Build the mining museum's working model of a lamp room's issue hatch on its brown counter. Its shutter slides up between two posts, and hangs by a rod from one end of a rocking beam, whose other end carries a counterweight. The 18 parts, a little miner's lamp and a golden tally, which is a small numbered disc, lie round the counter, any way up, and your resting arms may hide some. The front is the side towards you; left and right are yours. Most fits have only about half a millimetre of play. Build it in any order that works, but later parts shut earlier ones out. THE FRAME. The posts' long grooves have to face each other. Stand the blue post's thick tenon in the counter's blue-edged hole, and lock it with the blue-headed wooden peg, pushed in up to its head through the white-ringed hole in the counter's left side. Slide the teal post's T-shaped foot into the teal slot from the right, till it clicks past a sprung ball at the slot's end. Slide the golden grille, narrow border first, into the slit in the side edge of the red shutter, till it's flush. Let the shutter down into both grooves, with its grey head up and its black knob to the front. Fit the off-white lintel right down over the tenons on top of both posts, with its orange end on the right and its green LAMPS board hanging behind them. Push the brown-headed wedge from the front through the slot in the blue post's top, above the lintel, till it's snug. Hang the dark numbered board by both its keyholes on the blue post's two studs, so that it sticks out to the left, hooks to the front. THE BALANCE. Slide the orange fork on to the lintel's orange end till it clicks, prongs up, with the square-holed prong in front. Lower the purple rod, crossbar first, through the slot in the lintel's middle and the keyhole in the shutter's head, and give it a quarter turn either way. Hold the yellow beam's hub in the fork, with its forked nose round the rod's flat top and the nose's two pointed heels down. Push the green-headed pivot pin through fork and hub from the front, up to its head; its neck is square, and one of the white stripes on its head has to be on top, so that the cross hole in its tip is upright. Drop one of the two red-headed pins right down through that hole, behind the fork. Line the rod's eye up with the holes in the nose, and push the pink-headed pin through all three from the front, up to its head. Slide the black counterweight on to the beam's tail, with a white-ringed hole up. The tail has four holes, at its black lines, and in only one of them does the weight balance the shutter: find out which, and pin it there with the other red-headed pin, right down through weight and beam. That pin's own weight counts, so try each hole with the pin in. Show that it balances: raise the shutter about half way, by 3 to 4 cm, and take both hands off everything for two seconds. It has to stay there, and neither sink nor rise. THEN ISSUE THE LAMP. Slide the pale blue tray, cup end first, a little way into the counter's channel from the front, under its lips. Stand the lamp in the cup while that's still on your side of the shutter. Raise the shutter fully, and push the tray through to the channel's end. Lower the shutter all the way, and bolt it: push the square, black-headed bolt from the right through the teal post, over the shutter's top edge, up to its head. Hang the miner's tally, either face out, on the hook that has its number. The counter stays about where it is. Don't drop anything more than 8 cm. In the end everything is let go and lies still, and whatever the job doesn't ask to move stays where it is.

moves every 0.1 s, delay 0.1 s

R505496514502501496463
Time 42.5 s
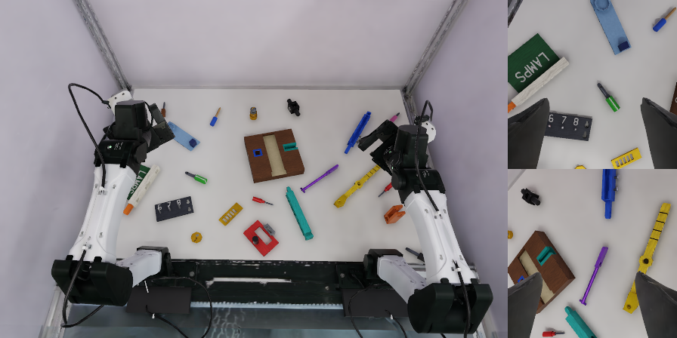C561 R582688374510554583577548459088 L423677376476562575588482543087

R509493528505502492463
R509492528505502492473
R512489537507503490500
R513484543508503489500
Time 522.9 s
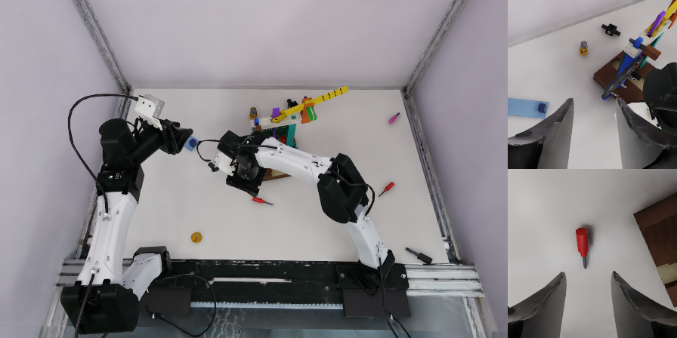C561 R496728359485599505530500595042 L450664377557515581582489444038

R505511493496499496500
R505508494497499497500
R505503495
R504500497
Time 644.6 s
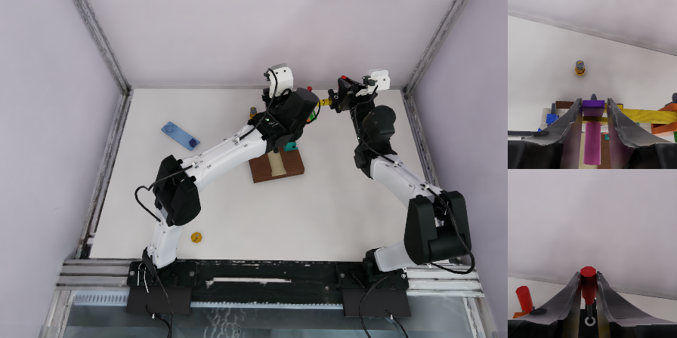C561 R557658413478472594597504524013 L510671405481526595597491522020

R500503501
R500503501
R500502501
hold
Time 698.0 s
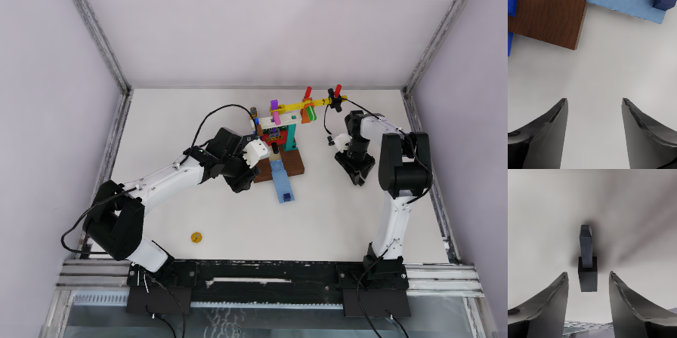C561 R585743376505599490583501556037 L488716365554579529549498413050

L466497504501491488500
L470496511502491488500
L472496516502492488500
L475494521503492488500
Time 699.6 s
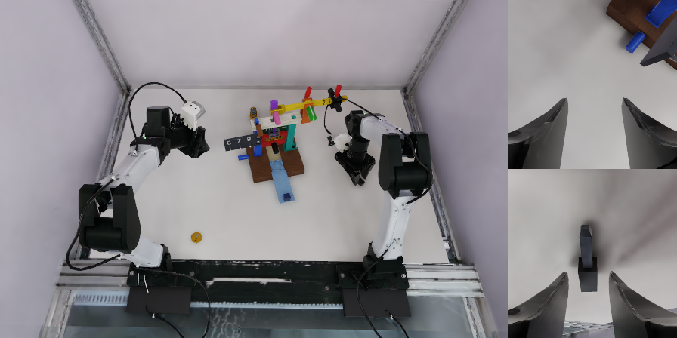C561 R585743376505599490583501556037 L453707398557556560577491436050

L491495532505503494500
L493495534505504494500
L490494543507504493500
L494496534505504495500
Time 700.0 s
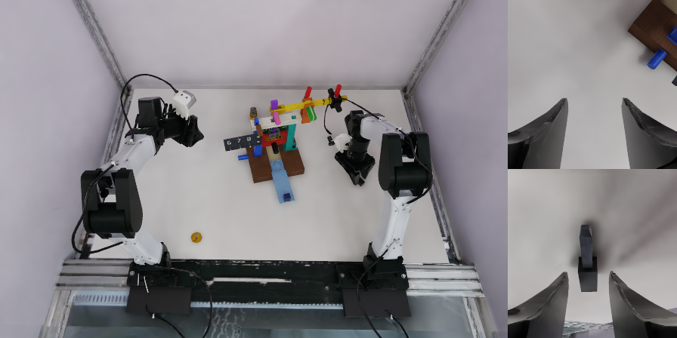C561 R585743376505599490583501556037 L449706408558552563577491437050

L493499533506504495500
L495499535506506495500
L494500544508507494500
L497502534506506495500
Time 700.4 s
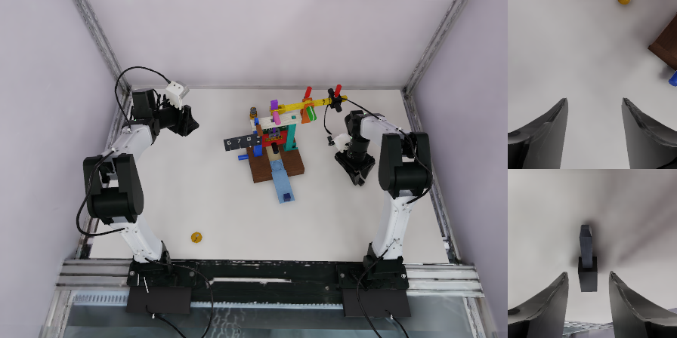C561 R585743376505599490583501556037 L444706417559547566578491437050

L502506533506507495500
L509507535506509495500
L513507544508511495500
L524513540507513495500
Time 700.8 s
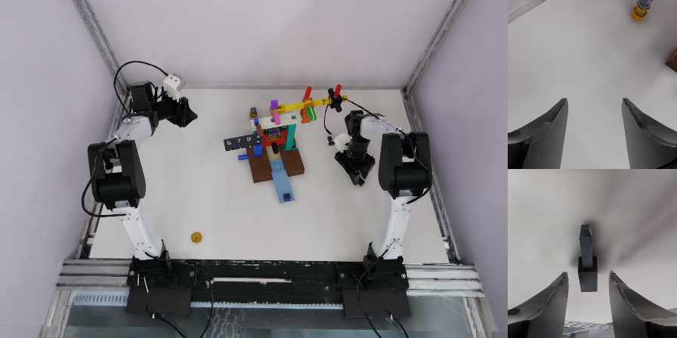C561 R585743376505599490583501556037 L442708430562541567575493435050

L535516532506515495500
L545515527506516495500
L555512521506518496500
L559511516506518496500
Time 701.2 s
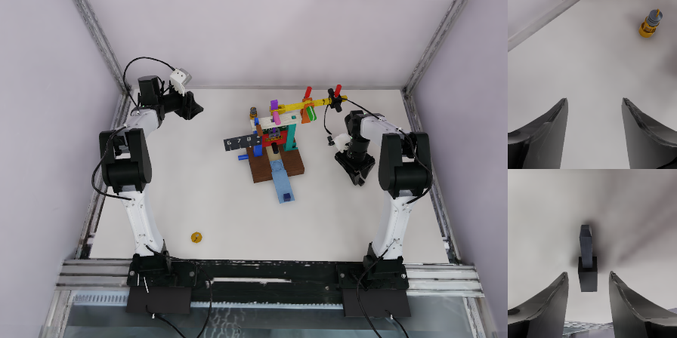C561 R585743376505599490583501556037 L450713440569536563569494428050

L559511512505518496500
L544509507504514497500
L543511505503513497500
L545514503502513497500
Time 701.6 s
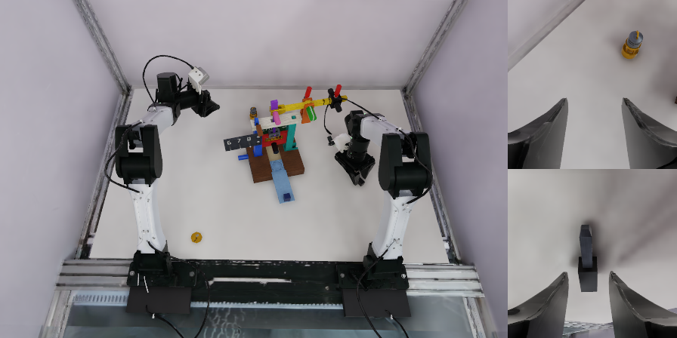C561 R585743376505599490583501556037 L461714443576533556560496420050

L550515505503515497500
L545515502502513497500
L543516498501513497500
L537514497501511497500
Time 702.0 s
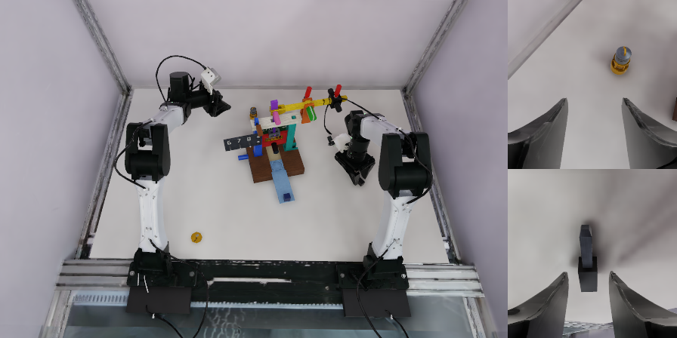C561 R585743376505599490583501556037 L472717445581530550553498416050

L533512499502510497500
L531512498501510498500
L530513497500509498500
L524511496500508498500
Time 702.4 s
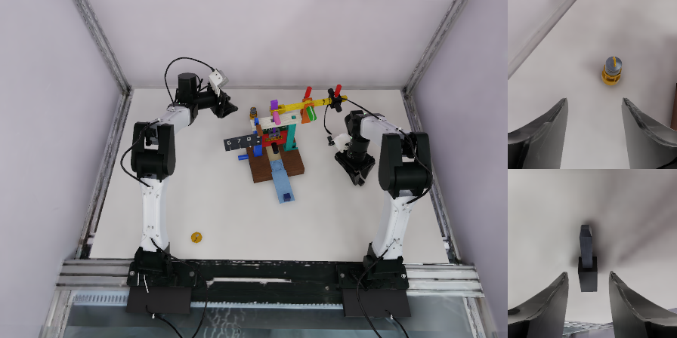C561 R585743376505599490583501556037 L478719446584528547549499413050

L522512495499507498500
L521512495499507498500
L521513496499507498500
L523513495499508498500
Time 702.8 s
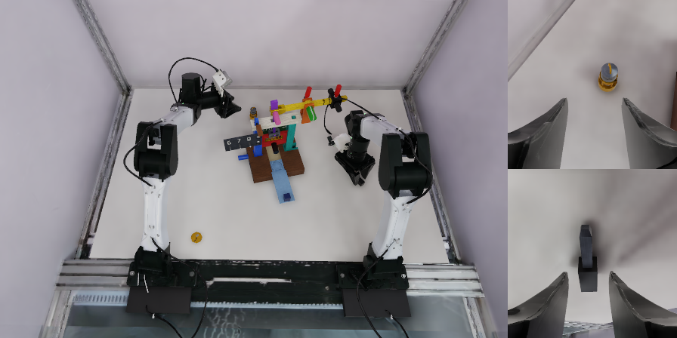C561 R585743376505599490583501556037 L481719446585528545547500412050

L524513495499508498500
L522512494499507498500
L519510495499507498500
L516510495499506498500
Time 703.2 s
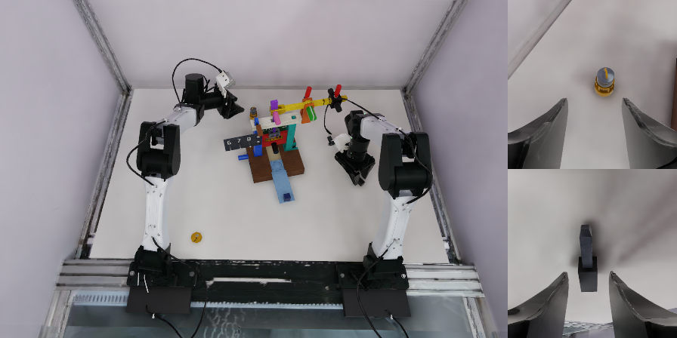C561 R585743376505599490583501556037 L484720446586527543545500411050

L514510495498506499500
L513511495498505499500
L513511494498505499500
L512511494498505499500
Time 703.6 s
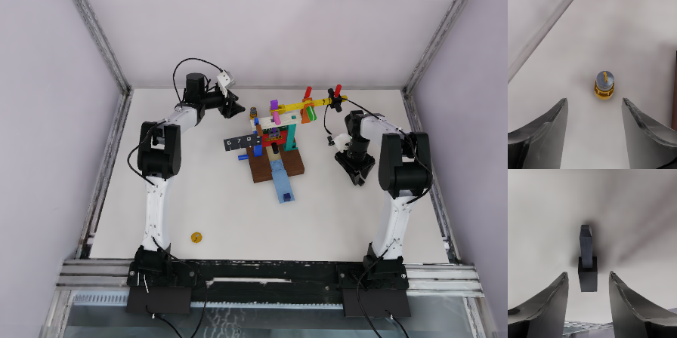C561 R585743376505599490583501556037 L485721446587527542544500410050

L509508495498504499500
L504503497
L500497500
L498496501
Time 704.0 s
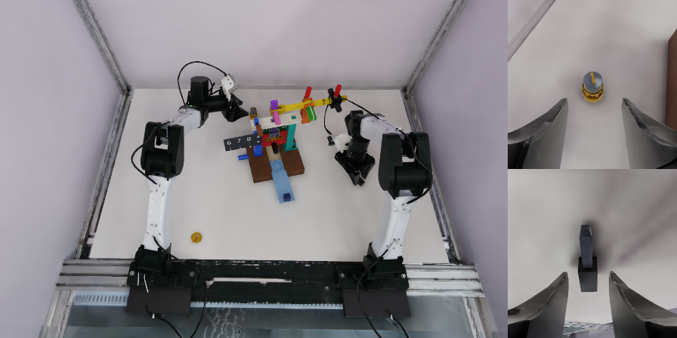C561 R585743376505599490583501556037 L488724444589527538540498408050

L498496501
L497497501
L497498501
L497498501
L498498501
L498498501
L498498501
L498498501
L498498501
L498498501
L498498501
L498498501
L499498500
L500498500
hold
L506504504
L510510508500498500500
L510511509
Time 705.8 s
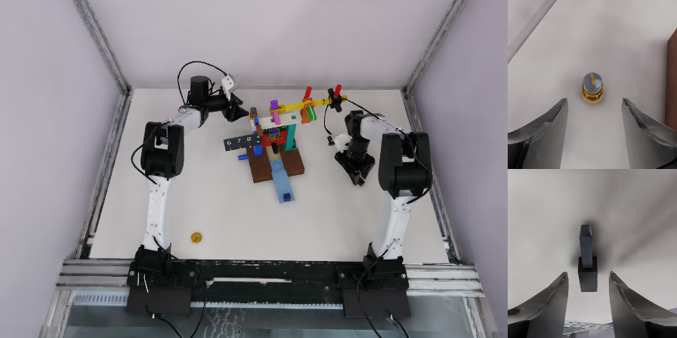C561 R585743376505599490583501556037 L488723444589526538540498408050

L514519508
L517528505497499500500
L519531503496500500500
L519528502496500500500
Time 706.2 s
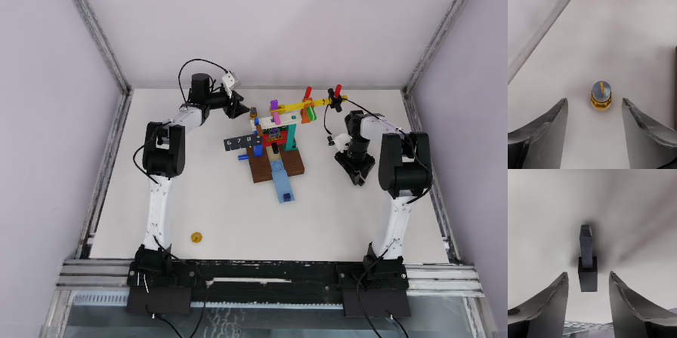C561 R585743376505599490583501556037 L489723447588525539541501409050

L516522502
L514518503
L513518503
L514521503
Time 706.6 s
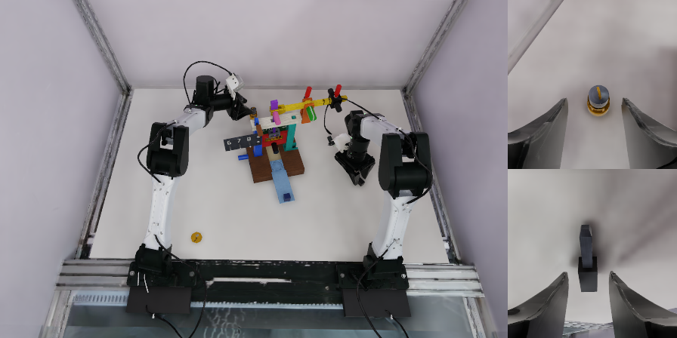C561 R585743376505599490583501556037 L492725448589525539540500408050

L514523502
L513522500
L511520500
L510516500
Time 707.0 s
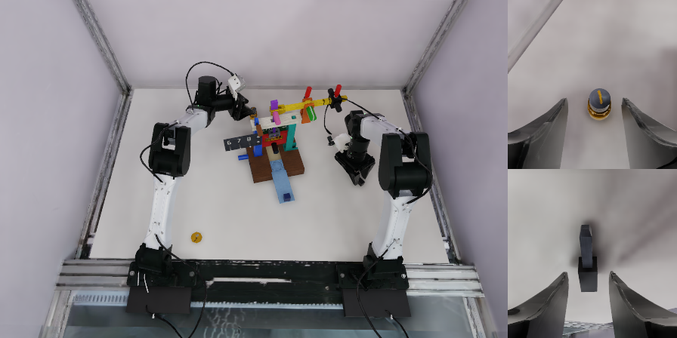C561 R585743376505599490583501556037 L493727448589526539540500408050

L509516500
L509516500
L509516500
L508515499
L505510499
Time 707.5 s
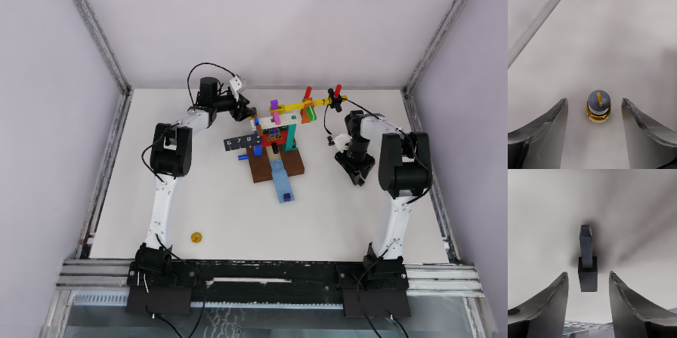C561 R585743376505599490583501556037 L495729448588526539540499409050

L502503500
L499497501
L498497502
L498498501
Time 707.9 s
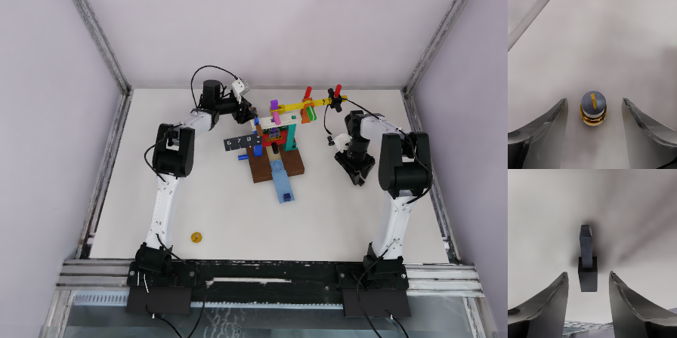C561 R585743376505599490583501556037 L496731448588527539541498409050

L498498500
L498498500
L498498500
L498498500
L498498500
L498498500
L498499500
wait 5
L500499500500500500460
L500499500500500500460
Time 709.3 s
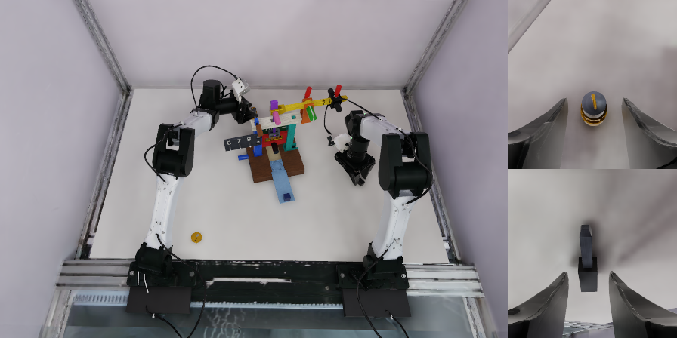C561 R585743376505599490583501556037 L496731448588527539541498409038

L500500500500500500463
L500500500500500500479
L500500500500500500479
L500500500500500500479
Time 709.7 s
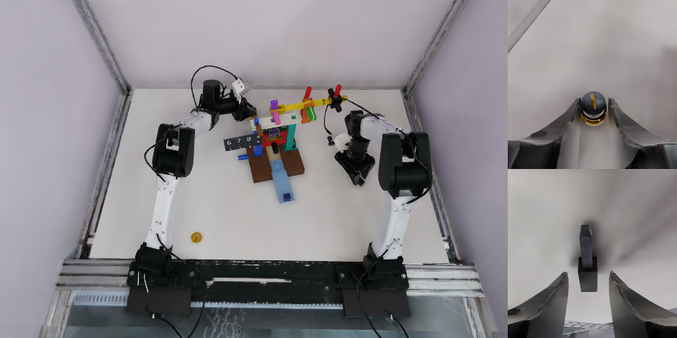C561 R585743376505599490583501556037 L496731448588527539541498409023

R500491496498500500500 L497493498499500500490
R500481491495500500500 L493486495499501501490
R502467496500501499500 L479477494
R504454502506502498500 L466467491501501502490
R503455496511502497500 L454467492
R500459486514503495500 L449468493504500501490
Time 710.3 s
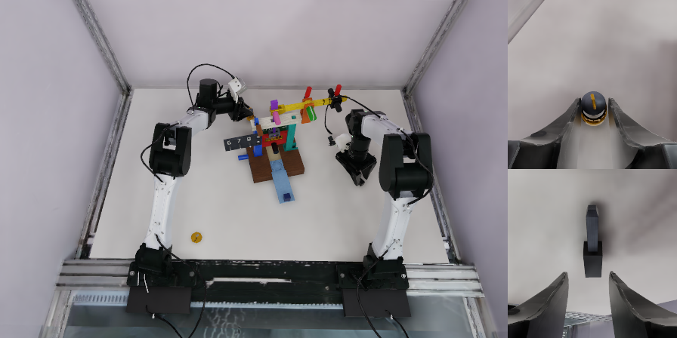C561 R585738374505599489583502556037 L491730447587529539542495409023

R499469475513503493500 L451475493504501501490
R499482479509503494500 L470485490503502501490
R494489489511502494509 L474489487502503501490
R491491499515503493509 L474488484502503501490
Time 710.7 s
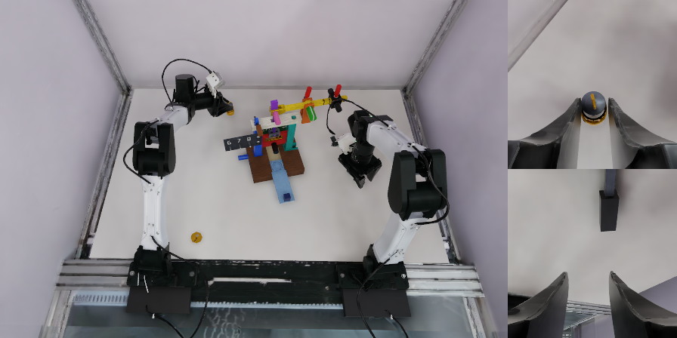C561 R584729367509600498583494556038 L473724448585530544547498412023

R487490499518502492507 L469483483502503500490
R489488502516502494500 L475480487503503500490
R489487506518503495500 L470474485504501499490
R489488507519504496500 L471473478504500500490
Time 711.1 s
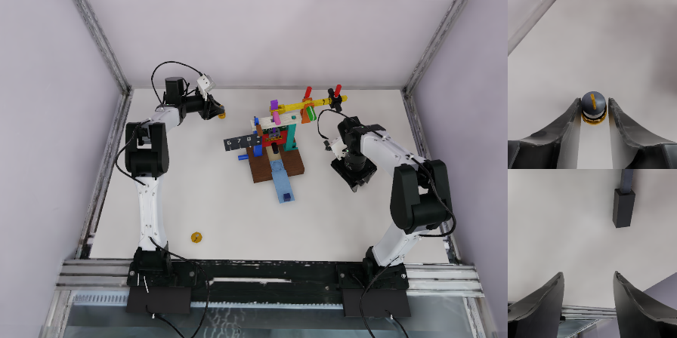C561 R579728364513599508581484556046 L465724445584531545548497412023

R487489504521504495500 L470473471503500499490
R489489505517503496500 L481474478504502499490
R488488508519504498500 L486471476505502499490
R488488509520505499500 L489473469504501499490
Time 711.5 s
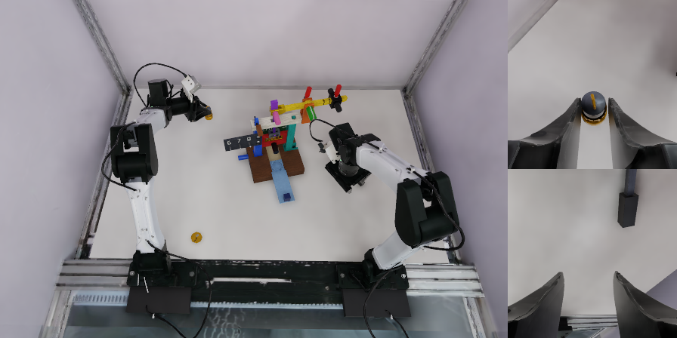C561 R574727363516596523580474554046 L453718439581531550553498415023

R486489506522505499500 L487475459502500499490
R488488507518504499500 L492475471504501500490
R487487509520504501500 L494471473506501500490
R488487509520506502500 L495475468506501500490
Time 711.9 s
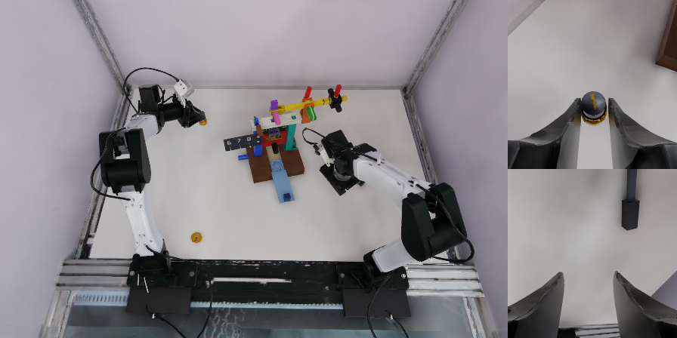C561 R569725363516592535580467550046 L450712429580531552555498416023

R485487506522505503500 L496480456503500499490
R487487507519505503500 L498482468503501499490
R487486509520505504500 L499480470505500500490
R487486508520506505500 L502484467505500500490
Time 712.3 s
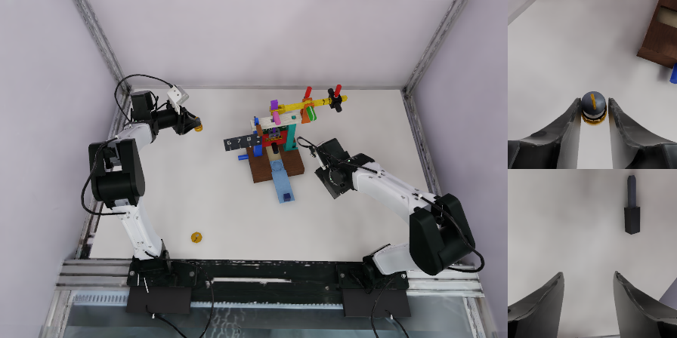C561 R565724361515588545581463546046 L448709419579531553557497418023

R484486505522506506500 L503490455502499500490
R487486506519505506500 L502490468
R486485507519505508500 L500490471503498500490
R487484507520506509500 L500495469503496500490
